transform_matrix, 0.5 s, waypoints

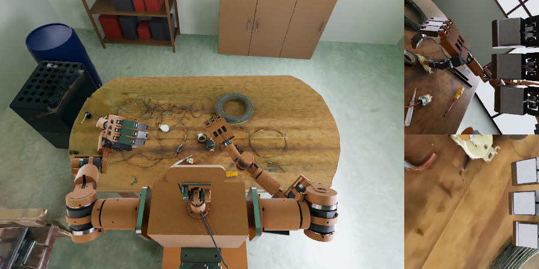R 561 -59 32, 4 -10 -99, -92 39 -8, 58, tips -132 -50 134, -160 -116 132, -135 -143 130, -112 -169 117. L 387 312 275, 15 -63 -77, 25 -73 64, 35, tips -135 63 125, -133 105 123, -108 131 123, -81 152 113. Camera -196 -31 1283, 53 3 -85, 1 -100 -3
right matrix: -0.397 -0.917 0.041 0.561 -0.915 0.391 -0.096 -0.059 0.072 -0.076 -0.995 0.032; gripper: 0.058; thumb: -0.132 -0.050 0.134; index: -0.160 -0.116 0.132; middle: -0.135 -0.143 0.130; ring: -0.112 -0.169 0.117
left matrix: 0.957 0.250 0.150 0.387 0.287 -0.725 -0.626 0.312 -0.048 0.642 -0.765 0.275; gripper: 0.035; thumb: -0.135 0.063 0.125; index: -0.133 0.105 0.123; middle: -0.108 0.131 0.123; ring: -0.081 0.152 0.113

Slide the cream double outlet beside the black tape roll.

right matrix: -0.401 -0.915 0.041 0.563 -0.913 0.396 -0.095 -0.060 0.071 -0.076 -0.995 0.037; gripper: 0.056; thumb: -0.133 -0.050 0.134; index: -0.159 -0.115 0.132; middle: -0.136 -0.143 0.129; ring: -0.113 -0.170 0.116
left matrix: 0.957 0.250 0.149 0.387 0.287 -0.725 -0.626 0.312 -0.048 0.642 -0.765 0.275; gripper: 0.034; thumb: -0.135 0.064 0.124; index: -0.133 0.105 0.122
